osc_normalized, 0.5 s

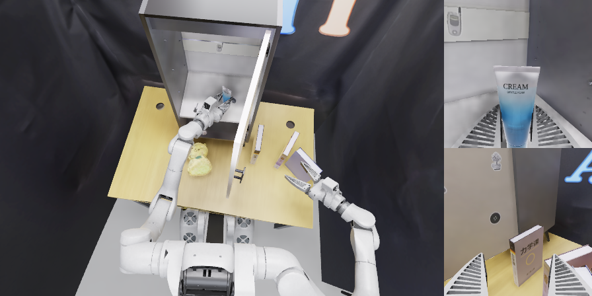R 374 -368 348, 69 62 -37, 64 -76 -8, 97. L 721 -35 414, 82 -48 -32, -51 -86 1, 45. Camera 51 -27 1420, 37 0 -93, 4 -100 1

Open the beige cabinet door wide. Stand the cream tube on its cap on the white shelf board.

[0.109, -0.331, -0.136, -0.223, 0.188, -0.046, -0.63, 0.393, -0.229, -0.017, 0.000, 0.000, 0.000, 0.37]
